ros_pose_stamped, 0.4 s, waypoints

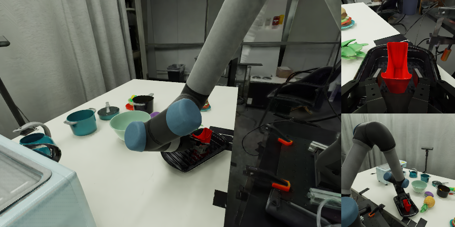R 403 33 36, -22 -83 -50, -96 26 0, 53. Camera 187 495 421, 53 -71 -46, -81 -59 -4
pose: {position: {x: 0.4030, y: 0.0326, z: 0.0356}, orientation: {x: 0.526, y: -0.690, z: 0.304, w: 0.395}}
gripper: {position: 0.0527}

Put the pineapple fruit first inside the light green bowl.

pose: {position: {x: 0.4085, y: 0.0488, z: 0.0989}, orientation: {x: 0.524, y: -0.692, z: 0.301, w: 0.394}}
gripper: {position: 0.0528}
